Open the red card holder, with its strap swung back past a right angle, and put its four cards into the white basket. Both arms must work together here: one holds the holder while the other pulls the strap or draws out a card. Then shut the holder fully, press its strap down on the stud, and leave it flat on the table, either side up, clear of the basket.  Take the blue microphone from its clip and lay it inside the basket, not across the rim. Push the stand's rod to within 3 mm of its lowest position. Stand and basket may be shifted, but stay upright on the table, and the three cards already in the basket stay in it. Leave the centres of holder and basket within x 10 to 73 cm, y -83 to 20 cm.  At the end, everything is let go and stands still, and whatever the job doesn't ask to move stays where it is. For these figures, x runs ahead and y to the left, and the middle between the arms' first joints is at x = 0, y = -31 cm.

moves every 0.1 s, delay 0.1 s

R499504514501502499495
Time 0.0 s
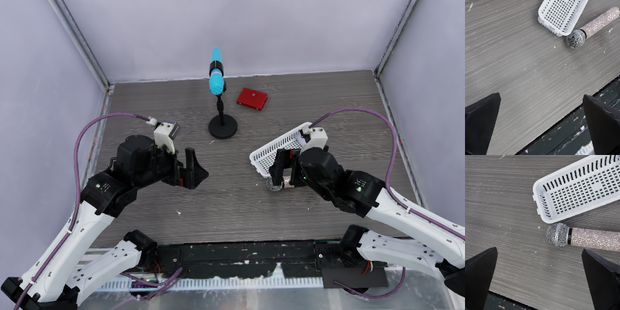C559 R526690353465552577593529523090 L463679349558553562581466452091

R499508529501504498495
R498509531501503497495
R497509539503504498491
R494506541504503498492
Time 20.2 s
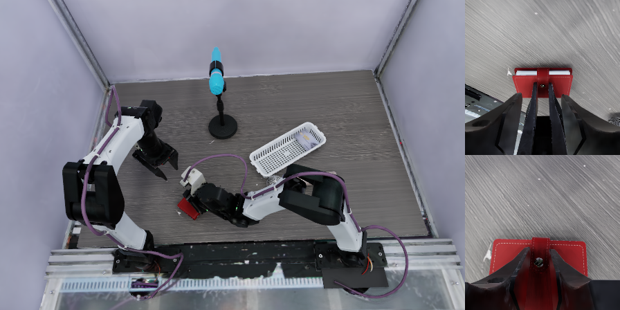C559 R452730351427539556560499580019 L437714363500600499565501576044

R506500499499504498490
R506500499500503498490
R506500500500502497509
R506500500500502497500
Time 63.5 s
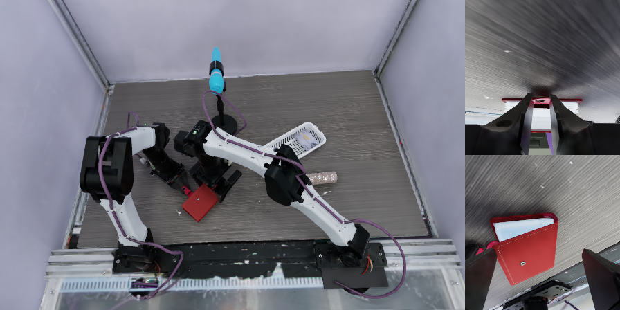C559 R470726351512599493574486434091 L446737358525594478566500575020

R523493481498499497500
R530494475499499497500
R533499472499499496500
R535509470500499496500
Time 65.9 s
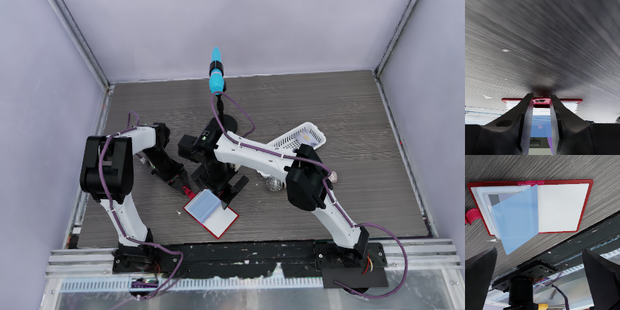C559 R473716343506600497575493434091 L446737358525594478567500575020

R492515519501500497500
R493516519502500497500
R493516520502500497500
R493516520502500497500
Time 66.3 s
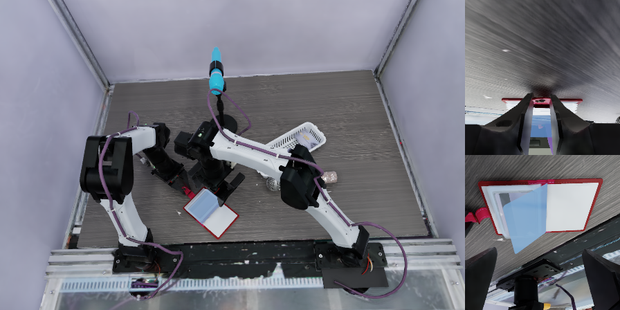C559 R470715345506600497575494435091 L446737358525594478567500575020

R493516520502500497500
R496517518502501497500
R498517516501501497500
R500517514501501497500
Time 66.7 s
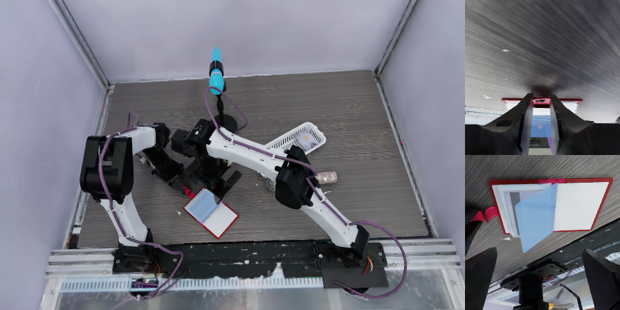C559 R469715346506600497575494435091 L446737358525594478567500575020

R500517514501501497500
R499517514502500497500
R499517514
R499516512
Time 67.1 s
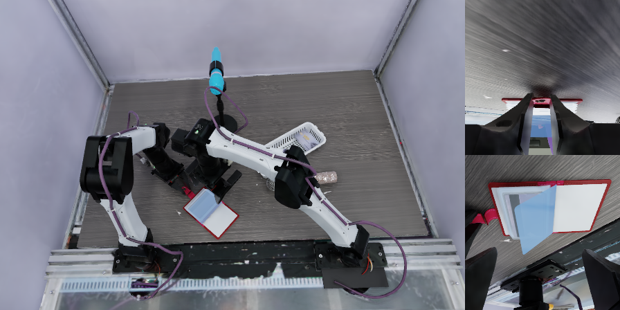C559 R469717348507600497575493434091 L446737358525594478567500575020

R500510508
R498502505
R496498503
R497498501
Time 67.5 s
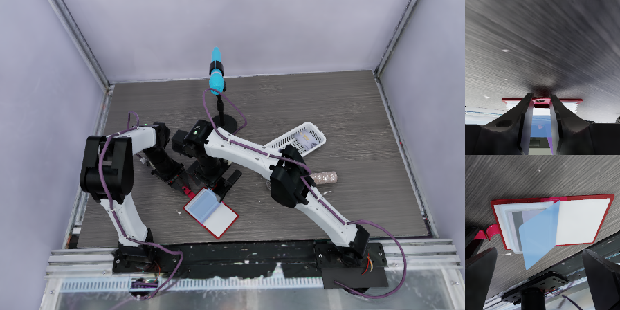C559 R469720350510599498575491434091 L446737358525594478567500575020

R498499500
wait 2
R498509499498499499500
R497518499497498498500
R498527498497498498500
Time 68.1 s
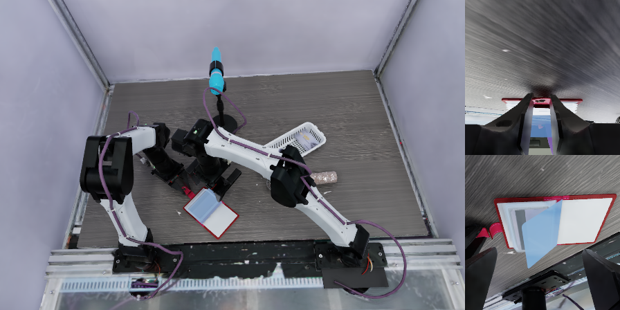C559 R469720350510599498575491435091 L446737358525594478567500575020

R500532496497498498500
R505525492
R508517490
R510500488
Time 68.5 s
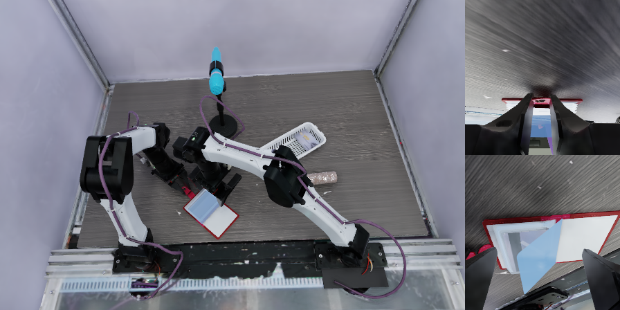C559 R471732349515599495576485436091 L446737358525594478567500575020

R509483487501500505500
R517478480
R523474475
R529475469
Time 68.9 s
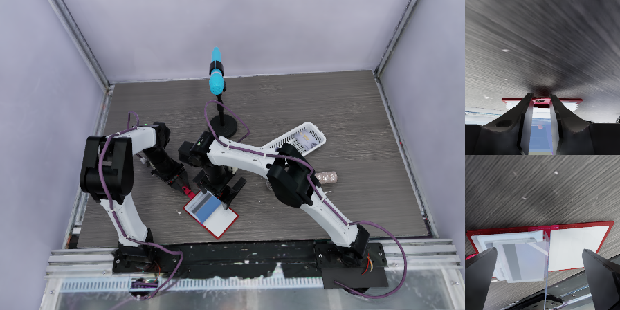C559 R475731346513599496576487436091 L446737358525594478567500575020

R533478465
R520484473501500504500
R517492474501501505500
R517499474501501505500
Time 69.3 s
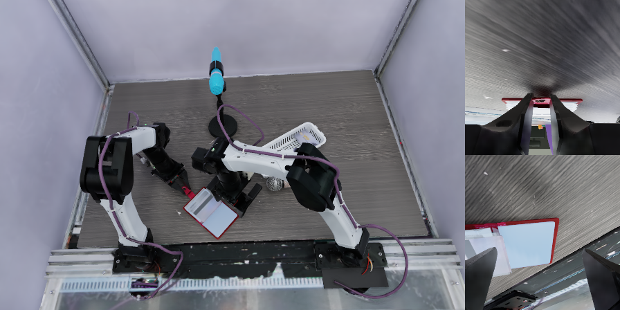C559 R486726338514599496577486438091 L446737358525594478567500575020

R516501478500502503500
R512497481500502504500
R506495485501502506500
R503491488500502505500
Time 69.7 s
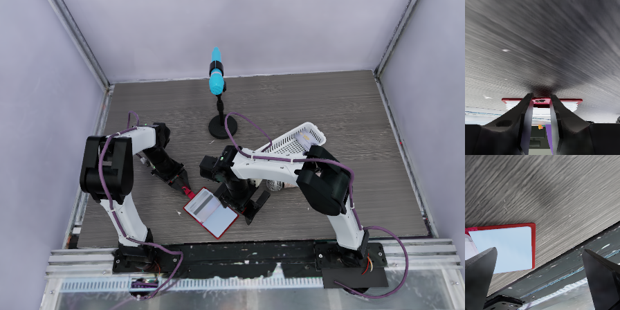C559 R492729333514599496577487437091 L446737358525594478567500575020

R498484492500502504500
R483480502501502504500
R474480508501502505500
R466486514501502504488
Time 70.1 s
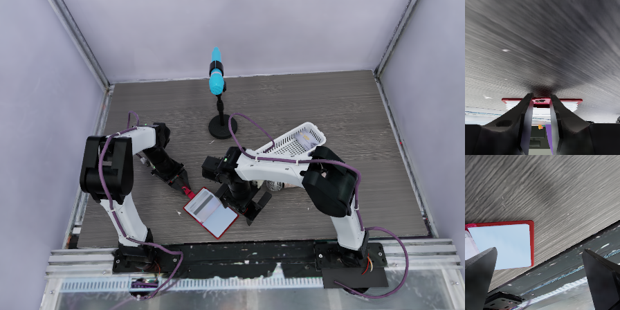C559 R488725335509600499577492437091 L446737358525594478567500575020

R466500515500501501488
R475508511498501498491
R475508511499501499492
R475504512500501500493
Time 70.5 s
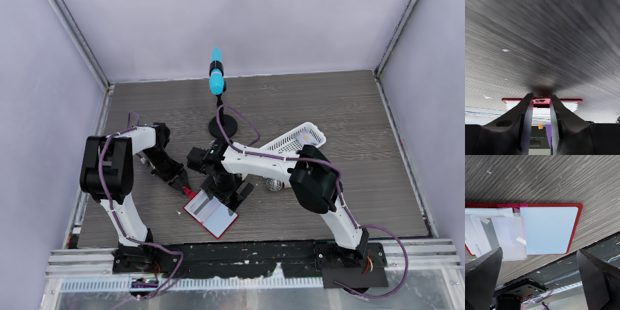C559 R477726340507600500577495437077 L446737358525594478567500575020

R475500512500501501494
R477502512500501500493
R483504509500501498493
R487505508499501498495
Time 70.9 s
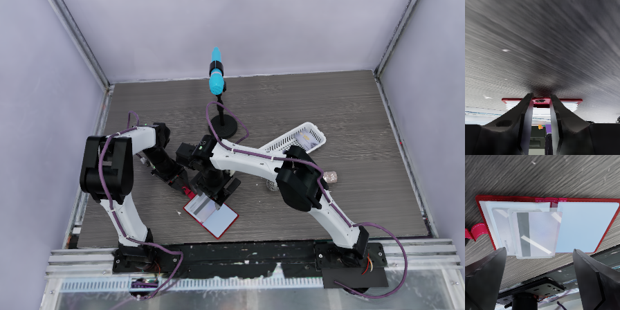C559 R467726345503600502577499437066 L446737358525594478567500575020

R491504506
R496503503
R501504499499501498500
R506507497
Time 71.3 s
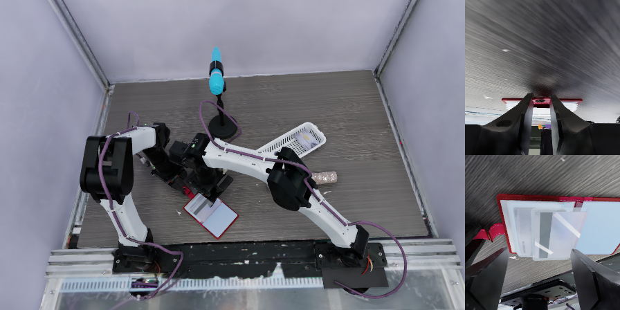C559 R463728347503600502577499437066 L446737358525594478567500575020

R507507496
R509508495
R505504496
R505503496
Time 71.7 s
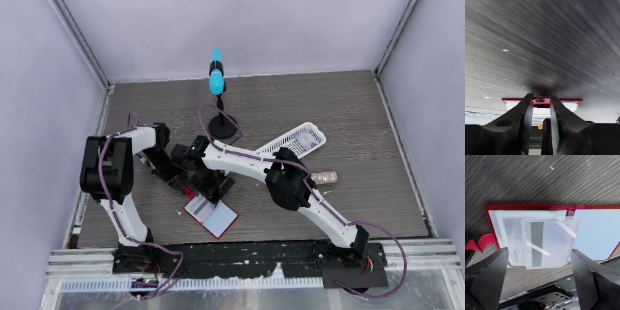C559 R466732346507600500577495437066 L446737358525594478567500575020

R503498497
R500492498502501503500
R500491498502500503500
R500491498
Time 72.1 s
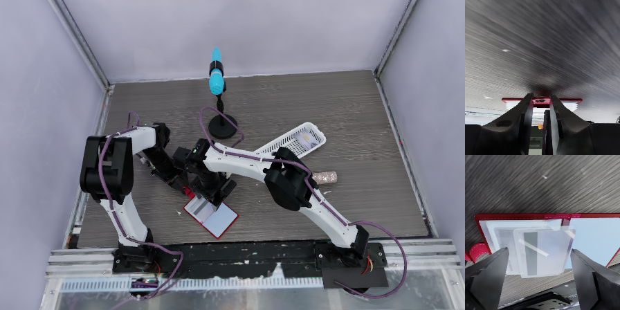C559 R467733345507600500577495437066 L446737358525594478567500575020

R500491498
R500491498
R500491498
R499491499
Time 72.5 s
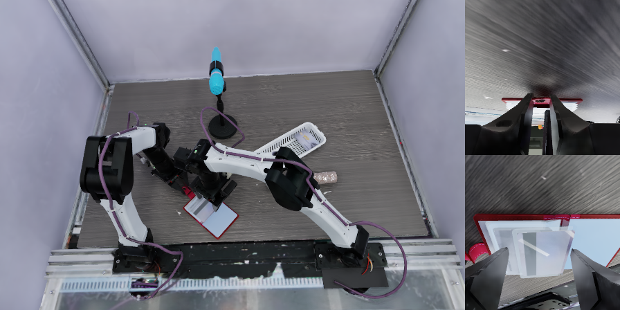C559 R468733345507600501577495437066 L446737358525594478567500575020

R498493500
R498496500
hold
hold
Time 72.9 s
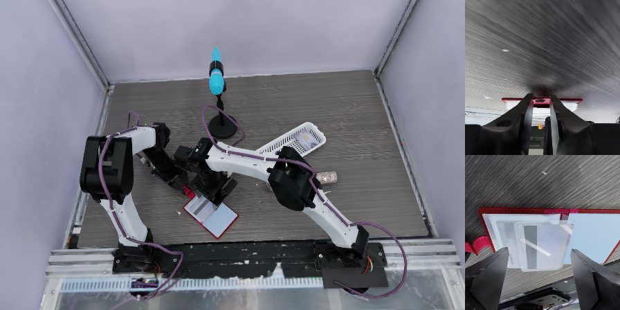C559 R467731346505600502577498437066 L446737358525594478567500575020

hold
R500503499
R500505499
R500507499
R500508499499499499500
R499508499
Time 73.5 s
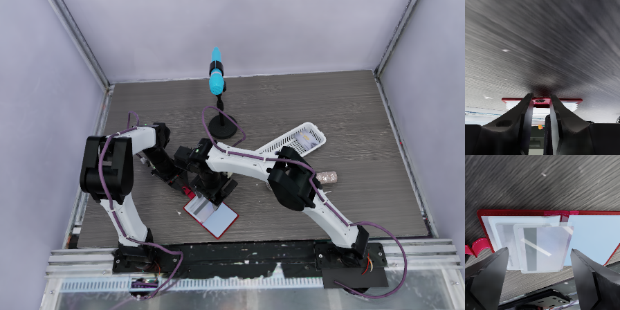C559 R467732346505600502577498436066 L446737358525594478567500575020

R499508499
R499508499
R499508499
R500508498
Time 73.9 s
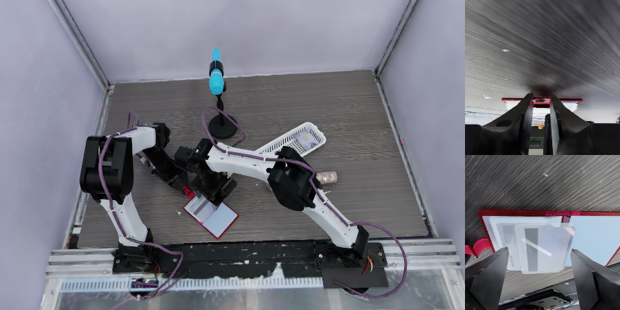C559 R467732346504600502577498436066 L446737358525594478567500575020

R500508498
R500508498
R500508498
R500508498
R501508498
R500507499
R500506499
R500504499
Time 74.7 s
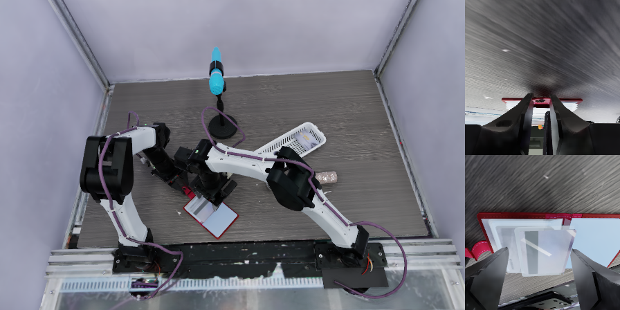C559 R467734346505600502577497436066 L446737358525594478567500575020

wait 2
R499499499
R499497500
R497495501
R497494502
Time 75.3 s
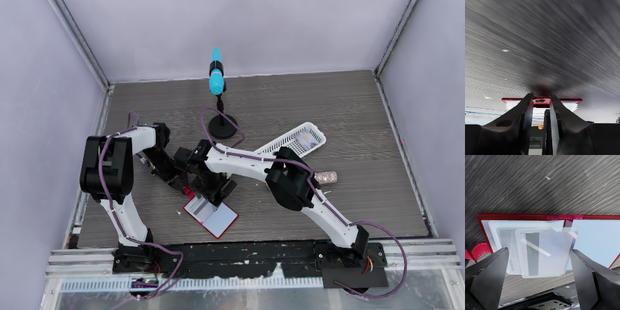C559 R466734346505600502577498437066 L446737358525594478567500575020

R496494503
R496494504
R497494504
R497495504
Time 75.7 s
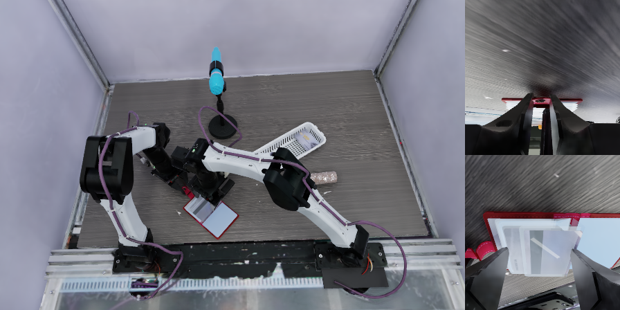C559 R465734347506600501578496437066 L446737358525594478567500575020

R497495504
R498494504
R499494503
R501494502
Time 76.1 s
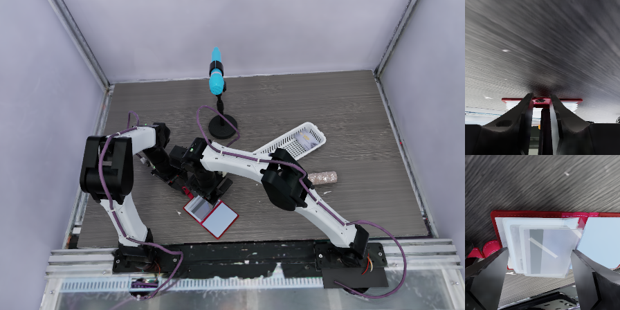C559 R463734347505600502578497437066 L446737358525594478567500575020

R502494502
R502494502
R502494502
R501494501
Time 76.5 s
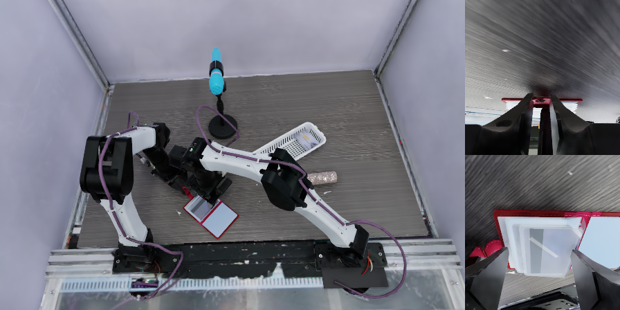C559 R463733348505600502578497437066 L446737358525594478567500575020

R501495500
R501496500
R501497500
R501498500
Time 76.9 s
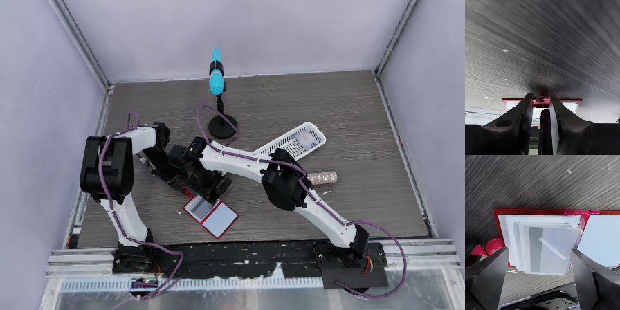C559 R463733347505600502578497437066 L446737358525594478567500575020

R500498499
R500498499
R500498499
R500498500
R500498500
R500498500
R500498500
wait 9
R502496499
R503494498
R505494497
R505495496
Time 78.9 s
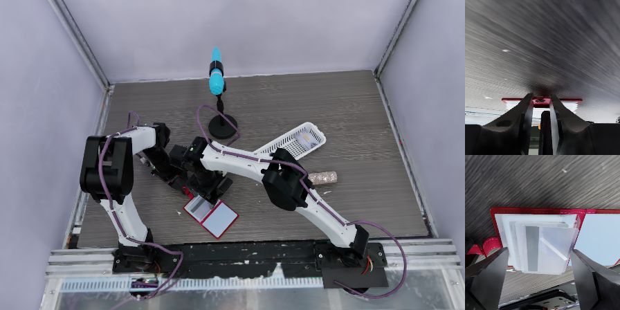C559 R464732347505600501578497437066 L446737358525594478567500575020

R504498497
R501499498
R498502501
R497504501
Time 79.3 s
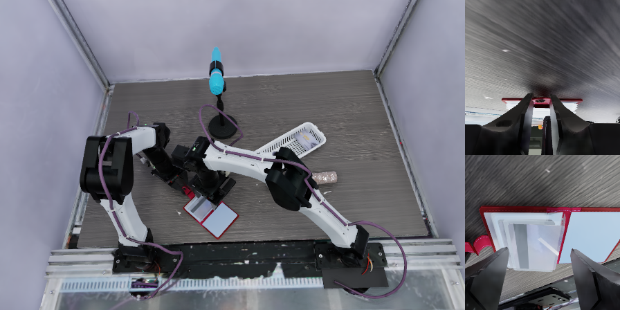C559 R467731346507600501578495438066 L446737358525594478567500575020

R497506501
R496507501
R495507502
R494506503501500503500
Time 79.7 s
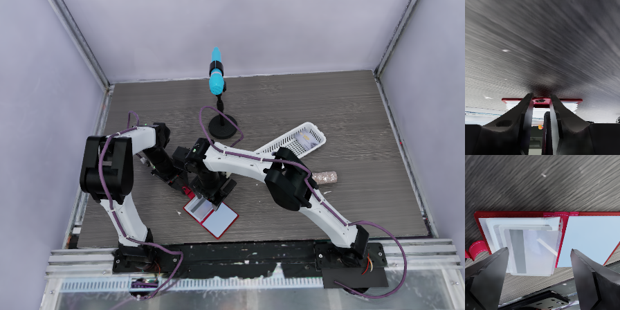C559 R467733345507600500578494438066 L446737358525594478567500575020

R494505503
R495505502
R495505502
R496505502
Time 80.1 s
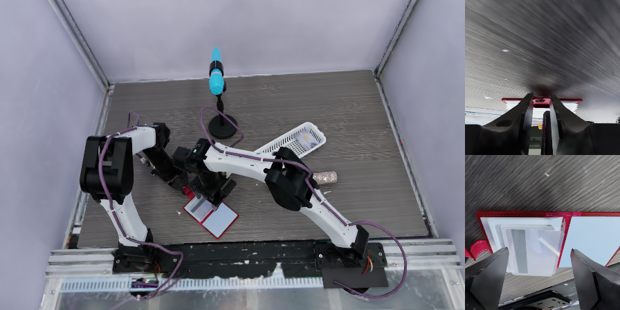C559 R467733345506600501578496438066 L446737358525594478567500575020

R496505502
R497504501
R498504501
R499503500
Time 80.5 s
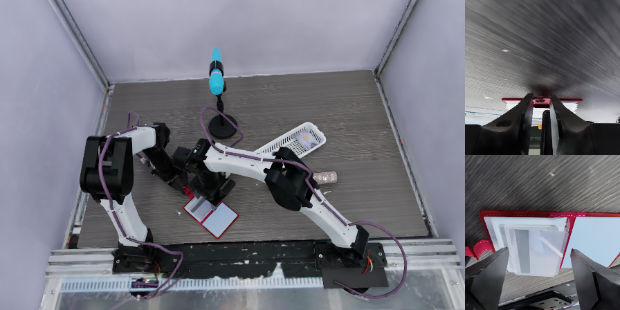C559 R466733346504600501578497437066 L446737358525594478567500575020

R500503500
R501503499
R501503499
R501503500
R501503500
R501503500
R501503499
R501503500
R501503499
R501503499
R501503500
R500502500
R500502500
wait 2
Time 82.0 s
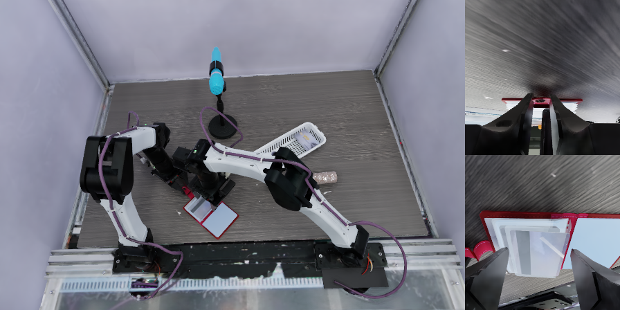C559 R466734346504600501578497437066 L446737358525594478567500575020

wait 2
R499501501
R499502501500500500495
R499502501500500500495
R500502500500500499489
R501501500500500499492
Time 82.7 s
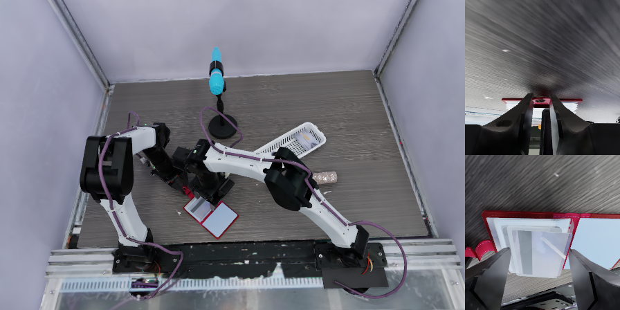C559 R465734346504600502578498437059 L446737358525594478567500575020

R501501500500500499494
R502501500
hold
hold
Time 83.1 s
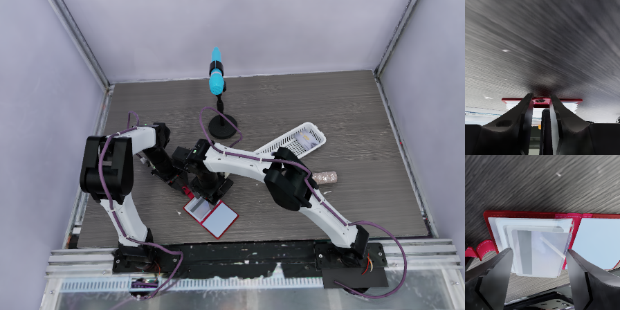C559 R465734346504600502578498437056 L446737358525594478567500575020

R501501500500500499494
R501501500500500499494
R501501500500500499494
R501501500500500500504
hold
